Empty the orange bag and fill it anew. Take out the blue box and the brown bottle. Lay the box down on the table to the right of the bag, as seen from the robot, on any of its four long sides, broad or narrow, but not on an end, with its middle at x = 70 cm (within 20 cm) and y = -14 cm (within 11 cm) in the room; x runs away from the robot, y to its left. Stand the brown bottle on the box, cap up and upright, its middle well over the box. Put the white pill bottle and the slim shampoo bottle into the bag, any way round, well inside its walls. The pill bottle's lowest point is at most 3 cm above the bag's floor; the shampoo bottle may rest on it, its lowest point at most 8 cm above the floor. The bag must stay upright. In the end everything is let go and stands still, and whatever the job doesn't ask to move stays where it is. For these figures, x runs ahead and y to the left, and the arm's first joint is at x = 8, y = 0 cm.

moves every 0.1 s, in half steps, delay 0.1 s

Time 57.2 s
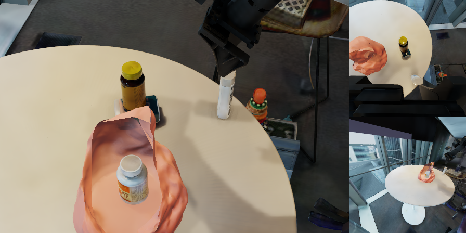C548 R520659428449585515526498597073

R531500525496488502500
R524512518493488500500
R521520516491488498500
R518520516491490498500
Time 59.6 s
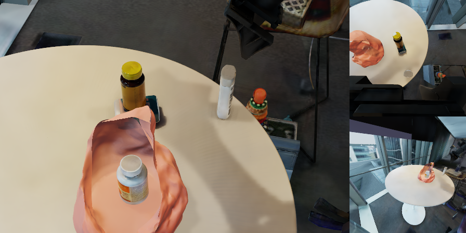C548 R529657437448585510520500598073

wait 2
R497502500
R494506501
R485520504502502501500
R476532505502504501500
R467556508503506500500
R460576510501510498500
R458590509501510498500
R460590513501510498500
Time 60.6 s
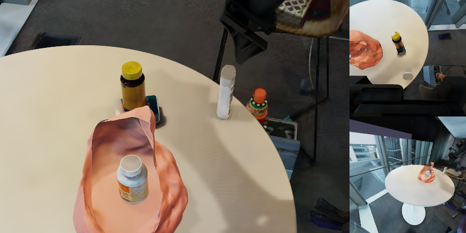C548 R526662437447584511521501598073

R472574517504510498500
R481566518504510498500
R486558515506508499500
R487558510504508498500
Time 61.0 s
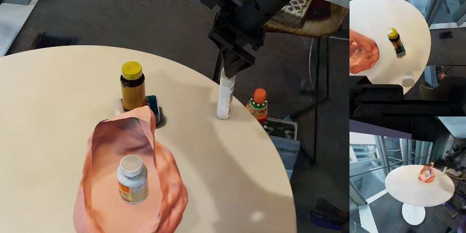C548 R523671438447584512523501597073

R490554507502506497500
R491550506502506497500
R492548504502504497500
R496548502502504497500
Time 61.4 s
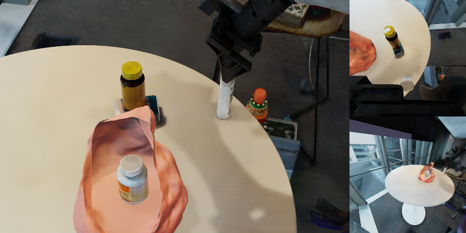C548 R522675439447584513524500597073

R496548502501504496500
R494550501501504496500
R494548501501504496500
R498544499501504496500
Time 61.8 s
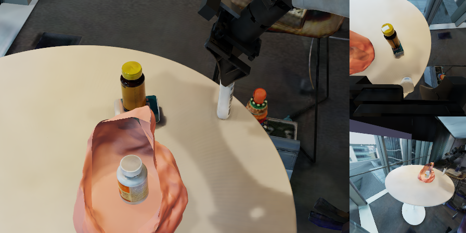C548 R522677439446583513524500597073

R498538499501504496500
R498534499501504496500
R497532498501504496500
R500532497501504496500
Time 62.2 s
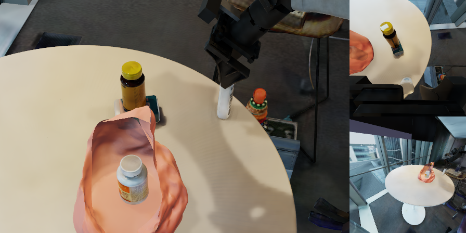C548 R522679440446583513524500597073

R498532496499504494500
R501526496499504494500
R497516500
R499506502
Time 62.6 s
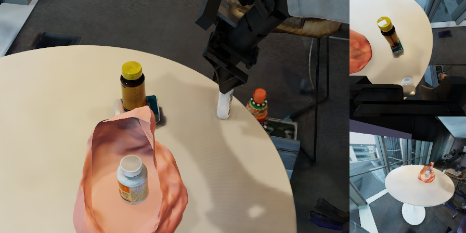C548 R522682439448584513525500597073

hold
hold
hold
hold
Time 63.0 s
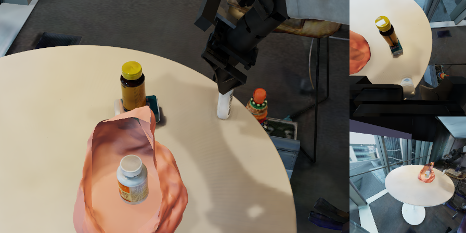C548 R521683439448584515526499597073

hold
R501500498500500500460
R501500498500500500460
R501500498500500500460
R501500498500500500460
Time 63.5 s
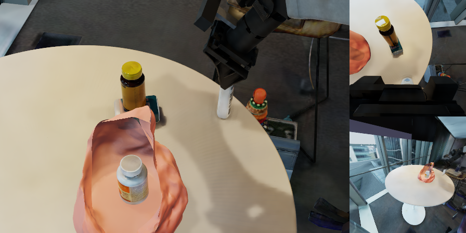C548 R521683439448584515526499597041

R501498498500500500460
R503498500500500500460
R503498500500500500460
R503494500
R503488500
R503472500
R503454500
R503422500
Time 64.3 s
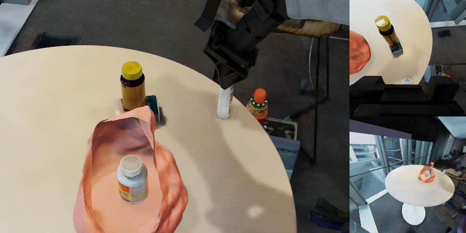C548 R522683439449585514526499597040

R500392500
R491368496504498505490
R486366482502496504490
R477382453499492502490
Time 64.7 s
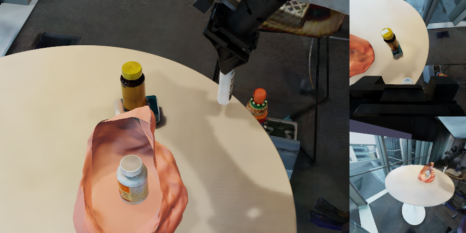C548 R521671440448584515526498597040

R468394429497488500490
R459420415497484500490
R458436409498484503490
R461438419501486506490
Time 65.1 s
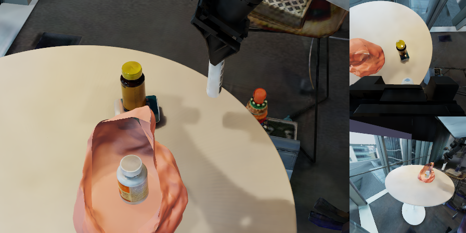C548 R513662432448584511519499598040

R462434424504488508490
R462430424506488509490
R460432420507488510490
R474438438506492509490
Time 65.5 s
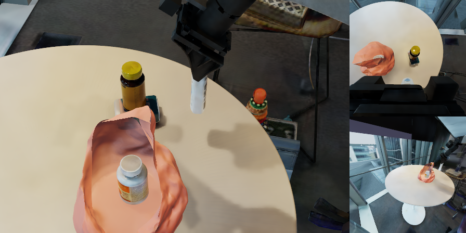C548 R505660420447585505510500600040

R471440441504492511490
R466440445506490512490
R459438435508488513490
R465438449508490513490
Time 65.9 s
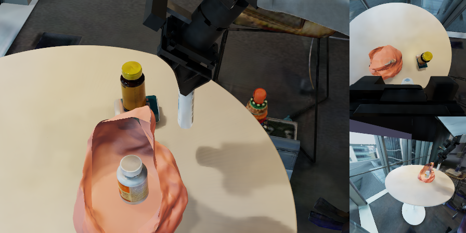C548 R499659410447585501503501600040

R460434443508490516490
R456432445507490518490
R448428439508488519490
R456428455508492519490
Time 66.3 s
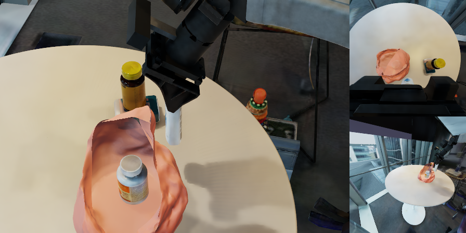C548 R493659400448585497496501600040

R447426453510490520490
R445426454509490522490
R439430445507488520490
R449444457505490516490
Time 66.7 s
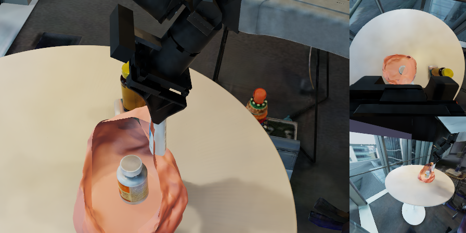C548 R487655390444583495489499599040

R449458452503490512490
R448472449503490510490
R446476442502488507490
R445486434501486506490
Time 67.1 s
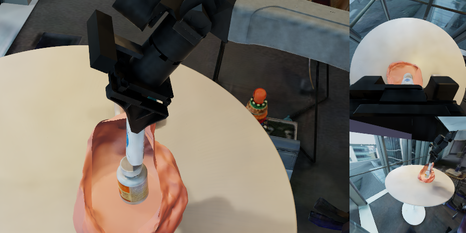C548 R478652382441580493483496598040

R447494431501486506490
R467494453500492503490
R475514469500494500490
R476528479500496500490
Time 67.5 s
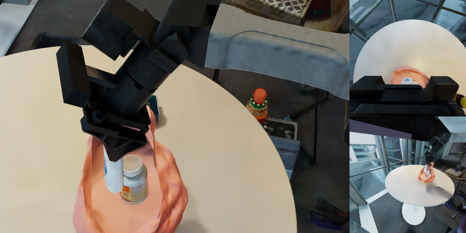C548 R471655370443581487474497597040

R480546487500498497490
R482566497498500496490
R484560498
R484560498498500499490
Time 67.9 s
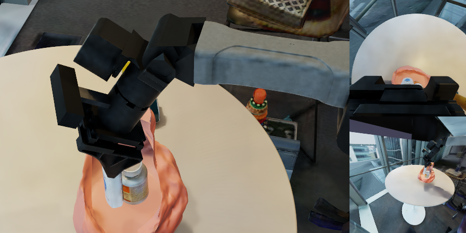C548 R470665369447584486473499596040

R480546500500500503490
R477532500501500506490
R477526500502500507490
R479524502502500507490
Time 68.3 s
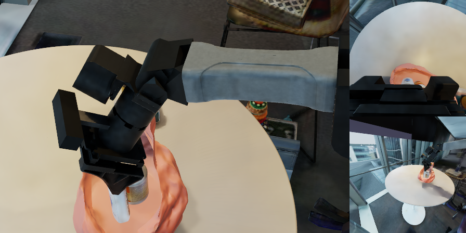C548 R471675369451586485473501596040

R480520500501500506490
R482514501500500507490
R482510501500500507490
R486510499500500507490
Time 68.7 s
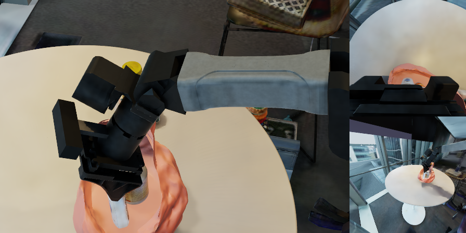C548 R470679369451586485473501596040

R484506501501500508490
R484508501501500508490
R484502501501500508490
R487500500501500506490
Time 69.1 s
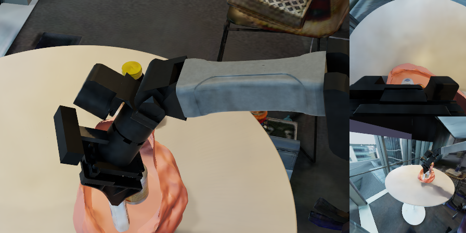C548 R470682369450585486473501596040

R492500501
R494500501
R496500502
R494500501
R496500502
R494500501
R496500502
R496500502
R496500502
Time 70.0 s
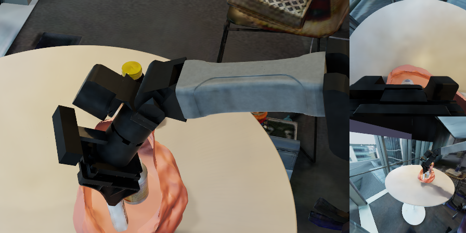C548 R469682368449585486473500596040

hold
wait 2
R499500502500500500524
R499500502500500500524
R499500502500500500523
